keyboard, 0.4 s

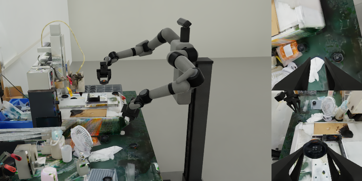R -223 629 1901, 6 58 -82, -100 1 -7, 51. L -53 765 1580, -26 87 42, 93 34 -12, 32. Camera 933, 0 34 94, 100 0 0

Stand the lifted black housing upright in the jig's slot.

R> x10 L> a42 r82 w55 k6 e18 j14
